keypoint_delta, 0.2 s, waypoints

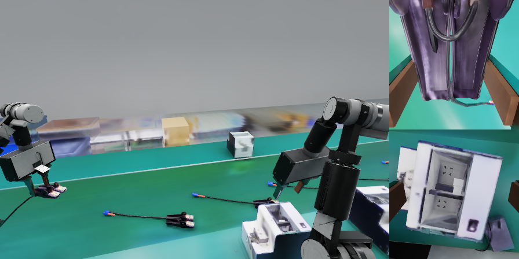R 282 382 478, -8 96 27, 95 0 30, 74. L -578 425 572, 0 100 0, -17 0 -99, 45. Base. Camera 626, -1 34 94, 100 2 0

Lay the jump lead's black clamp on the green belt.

R500500500500500500500500500 L518566516503500522496499483 B500500500
